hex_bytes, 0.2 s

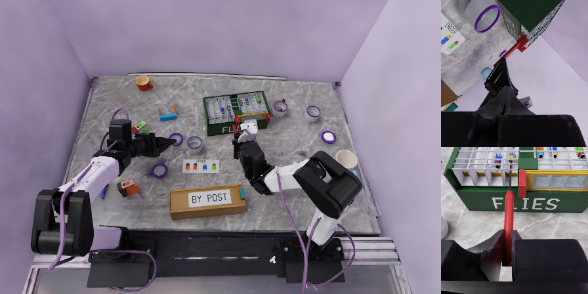R 86 863 540, -20 23 95, 98 1 20, 12. L -149 805 494, 59 55 60, -7 -70 71, 0. Camera 965, 2 86 51, 100 -2 0

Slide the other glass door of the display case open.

804802800800800800FFF800800800800800800FFF
